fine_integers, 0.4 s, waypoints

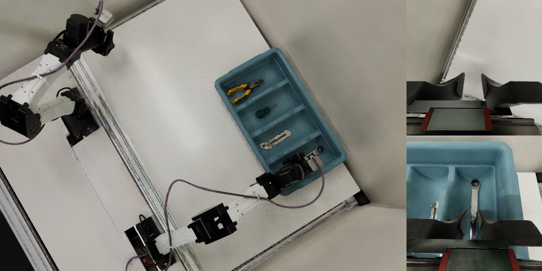R 658 -328 51, 88 -1 -48, -1 -100 0, 27. L 249 447 144, 64 27 -72, 39 -92 1, 47. Camera 294 -176 1340, 6 10 -99, 85 -52 0
65755,-32838,5064,26965,-88,16059,2723,24904,44656,14385,-27267,-5660,-11109,4660

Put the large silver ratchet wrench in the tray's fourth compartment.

64236,-33017,7260,27380,-182,15118,2625,24890,44639,14368,-27274,-5660,-11108,4577
